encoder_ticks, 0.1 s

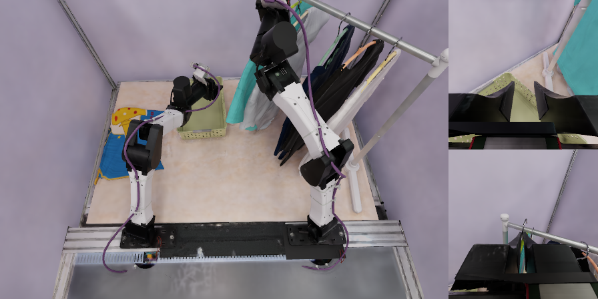R joints 33 114 131 19 48 -37, 501 -159 558, 86 -35 38, -42 -90 12, 6. L joints -17 129 90 36 25 -1, 592 47 157, 74 -67 -5, -67 -74 4, 46. Camera -145 0 937, 47 2 -88, -2 -100 -3
2418,3344,3541,2268,2597,1629,6,1852,3516,3071,2454,2335,2039,46

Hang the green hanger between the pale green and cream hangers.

2418,3344,3541,2268,2597,1629,0,1860,3493,3074,2452,2347,2051,46
